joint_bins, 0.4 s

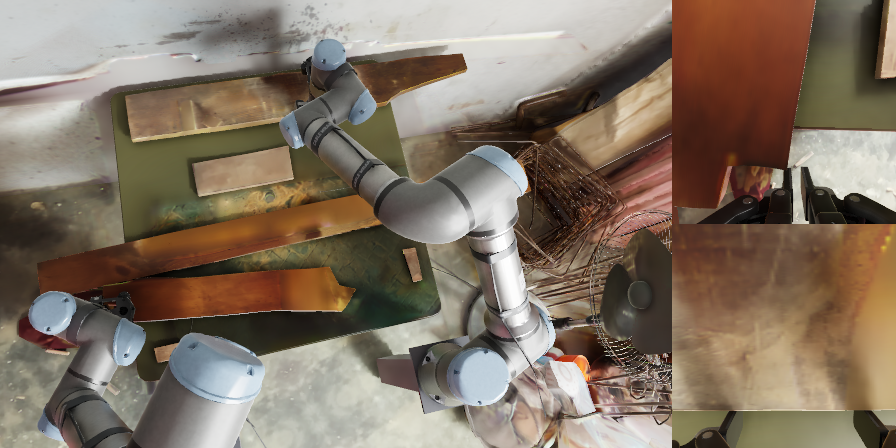R joints -66 -138 -70 -61 90 22, 753 -124 10, 1 0 -100, 1 -100 0, 88. L joints -34 -85 -147 -39 91 143, 274 480 28, -3 0 -100, -100 -5 3, 11. Camera 120 86 1239, 25 -15 -96, -20 -97 10

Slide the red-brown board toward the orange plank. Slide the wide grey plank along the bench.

127 124 135 125 128 127 255 115 133 124 125 131 115 28
